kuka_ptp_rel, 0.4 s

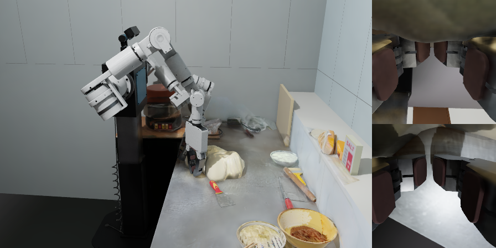R joints 33 104 92 90 11 34 -34, 405 -201 11, -2 0 -100, 57 -82 -1, 23. L joints -135 -109 151 -78 -59 105 -100, 308 -52 22, -37 -21 -91, 31 -94 10, 20. Camera 520 -1774 871, -10 93 -34, 99 10 0

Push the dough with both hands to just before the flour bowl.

R: PTP_REL {A1 -0.98, A2 -0.84, A3 1.31, A4 -1.67, A5 -4.17, A6 0.82, A7 3.90}
R: GRIP(21.4)
L: PTP_REL {A1 -0.53, A2 -0.08, A3 -0.44, A4 1.00, A5 -0.30, A6 0.03, A7 2.08}
L: GRIP(20.3)
